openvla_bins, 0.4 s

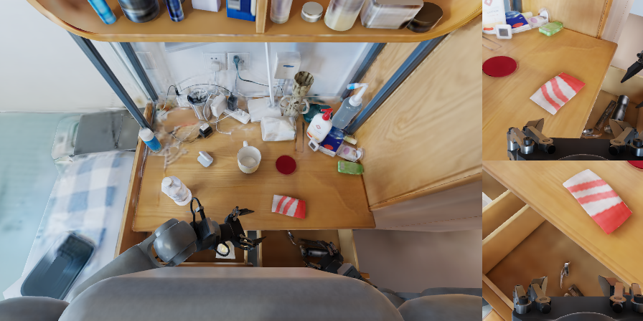R 235 298 748, -23 -7 97, 75 -65 13, 69. L 56 205 712, 76 2 65, 39 79 -48, 89. Camera 834, 0 -38 -93

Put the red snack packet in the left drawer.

128 128 128 128 128 128 200 146 135 127 135 134 155 255
